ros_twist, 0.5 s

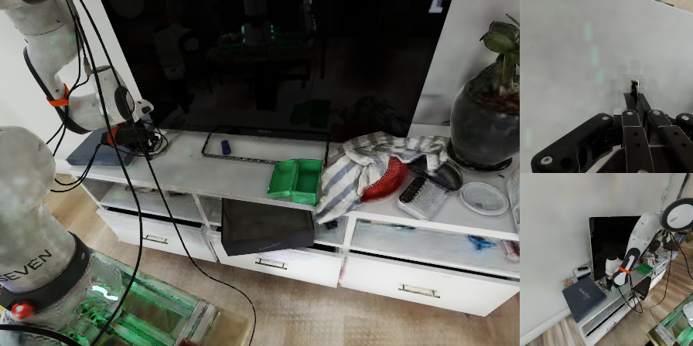R 464 302 35, 1 0 -100, -43 90 -1, 7. Camera -34 -463 702, 60 36 -72, 41 -90 -11

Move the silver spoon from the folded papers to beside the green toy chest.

twist: {linear: {x: 0.001, y: -0.119, z: 0.025}, angular: {x: 0.00, y: 0.03, z: -0.26}}
gripper: {position: 0.000}
